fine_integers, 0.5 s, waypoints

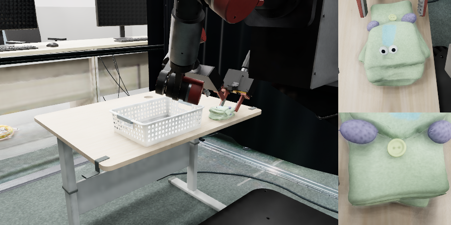R 399 -212 39, 0 58 -82, 100 1 0, 70. L 399 -115 105, 0 -67 -74, -100 0 0, 68. Camera -355 791 420, 71 -63 -32, -66 -75 0
39900,-21194,3941,-18595,-18784,-5965,6986,39873,-11466,10497,17914,-17951,6854,6847

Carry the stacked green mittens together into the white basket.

39895,-21280,2377,-18937,-19205,-5461,7000,39515,-11423,3367,19332,-19227,5119,6892
